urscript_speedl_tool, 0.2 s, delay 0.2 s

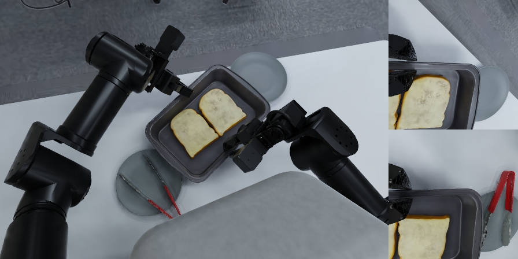R 103 795 199, -39 92 -5, -69 -26 68, 13. L -19 793 400, 49 85 17, 69 -26 -68, 14. Camera 873, 0 95 32, 100 0 0

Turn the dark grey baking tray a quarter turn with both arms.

speedl(in_tool([-0.004, -0.017, -0.004, 0.04, 0.04, -0.12]), a=5) # right
rq_move(255) # right
speedl(in_tool([-0.021, 0.007, -0.012, 0.07, 0.04, -0.10]), a=5) # left
rq_move(255) # left
